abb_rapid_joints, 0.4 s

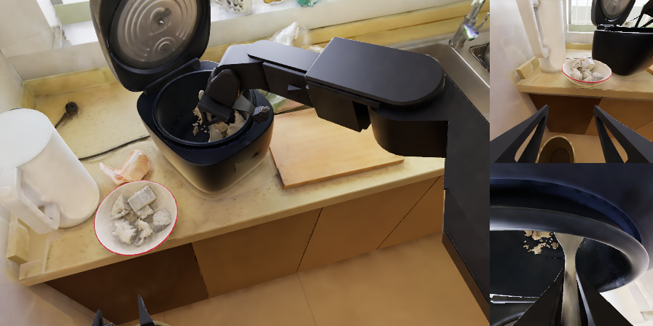R joints -87 4 113 -37 79 -25 -50, 636 6 179, 19 32 -93, -84 54 2, 16. L joints -28 1 10 119 4 -5 -15, 307 253 89, 97 7 -24, 7 -100 0, 70. Camera 113 71 773, 54 -15 -83, -27 -96 0
T_ROB_R: MoveAbsJ [-87.1,3.9,113.4,-37.1,79.5,-25.4,-50.2], vmax, fine, tool0;
T_ROB_R: g_MoveTo 16.1;
T_ROB_L: MoveAbsJ [-28.4,0.7,10.0,118.9,4.0,-5.0,-14.9], vmax, fine, tool0;
T_ROB_L: g_MoveTo 70.3;

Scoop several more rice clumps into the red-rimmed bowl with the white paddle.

T_ROB_R: MoveAbsJ [-86.4,1.5,113.2,-32.4,79.4,-27.3,-50.7], vmax, fine, tool0;
T_ROB_R: g_MoveTo 0.0;
T_ROB_L: g_MoveTo 70.4;
